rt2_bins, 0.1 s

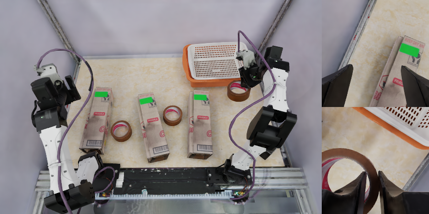R 401 -378 189, 52 26 -82, 57 -81 10, 17. L 252 409 296, 82 34 -46, 38 -92 0, 73. Camera -176 -26 961, 49 5 -87, 5 -100 -3

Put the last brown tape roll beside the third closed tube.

0 113 138 120 140 124 143 255 128 128 128 128 128 128 38
